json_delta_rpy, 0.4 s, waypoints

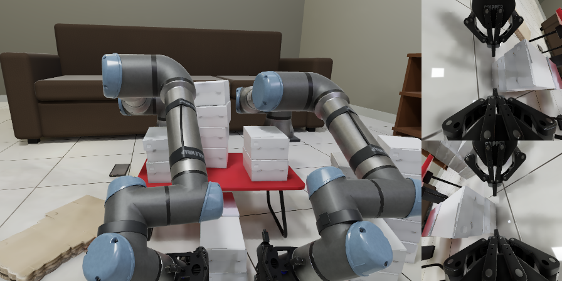R 691 -169 58, -48 52 -71, 81 -5 -59, 0. L 702 -49 63, -53 -43 -73, -82 6 57, 1. Camera 1203 -216 569, -95 12 -28, 12 99 1

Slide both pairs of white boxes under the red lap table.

{"right": {"position": {"x": -12.9, "y": 19.9, "z": 2.5}, "rotation": {"roll": -0.8, "pitch": 2.9, "yaw": 0.5}}, "left": {"position": {"x": -16.3, "y": -17.3, "z": -1.5}, "rotation": {"roll": 0.0, "pitch": 3.3, "yaw": 0.0}, "grip": 0.00}}
